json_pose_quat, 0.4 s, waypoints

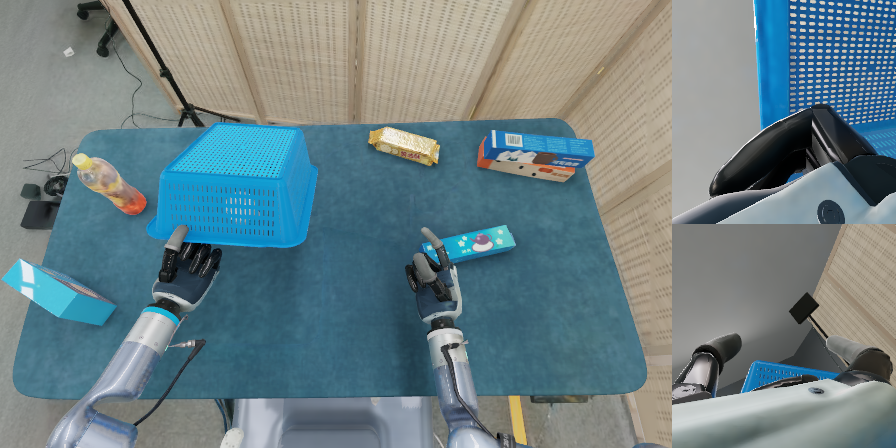R 441 -159 257, 60 47 64, 79 -28 -54, 69, tips 11 88 126, 3 144 142, -6 84 87, -22 83 79, -40 84 73. L 453 236 309, 79 -9 60, 61 4 -79, 1, tips -11 103 102, 3 114 133, 14 80 94, 26 83 71, 44 81 67. Camera 229 -31 846, 39 3 -92, 3 -100 -3
{"right": {"position": [0.441, -0.159, 0.257], "rotation": [0.601, -0.421, 0.025, -0.679], "gripper": 0.069, "thumb": [0.011, 0.088, 0.126], "index": [0.003, 0.144, 0.142], "middle": [-0.006, 0.084, 0.087], "ring": [-0.022, 0.083, 0.079], "little": [-0.040, 0.084, 0.073]}, "left": {"position": [0.453, 0.236, 0.309], "rotation": [0.630, -0.277, 0.348, -0.637], "gripper": 0.001, "thumb": [-0.011, 0.103, 0.102], "index": [0.003, 0.114, 0.133], "middle": [0.014, 0.080, 0.094], "ring": [0.026, 0.083, 0.071], "little": [0.044, 0.081, 0.067]}}

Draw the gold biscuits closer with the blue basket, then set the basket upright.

{"right": {"position": [0.445, -0.117, 0.263], "rotation": [0.618, -0.319, 0.172, -0.698]}, "left": {"position": [0.490, 0.122, 0.310], "rotation": [0.627, -0.261, 0.337, -0.653], "gripper": 0.000, "thumb": [-0.011, 0.103, 0.103]}}
